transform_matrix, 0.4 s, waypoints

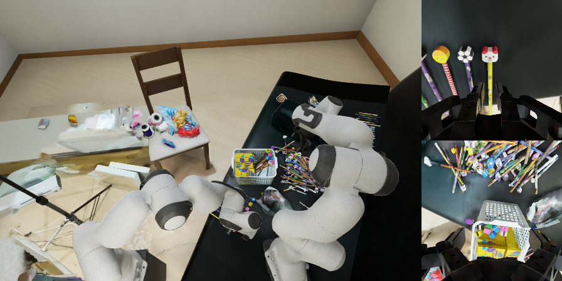R 502 -519 303, 0 24 -97, -100 -2 0, 85. L 182 -136 30, 23 27 -94, -77 64 0, 18. Camera -155 -43 1369, 56 -2 -83, -7 -100 -3
right matrix: 0.019 -1.000 -0.004 0.502 -0.970 -0.020 0.243 -0.519 -0.243 -0.001 -0.970 0.303; gripper: 0.085
left matrix: -0.601 -0.767 0.226 0.182 -0.719 0.642 0.267 -0.136 -0.350 -0.002 -0.937 0.030; gripper: 0.018

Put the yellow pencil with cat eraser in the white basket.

right matrix: 0.018 -1.000 -0.002 0.501 -0.970 -0.018 0.243 -0.519 -0.243 -0.003 -0.970 0.304
left matrix: -0.601 -0.767 0.226 0.180 -0.719 0.642 0.267 -0.139 -0.350 -0.002 -0.937 -0.008
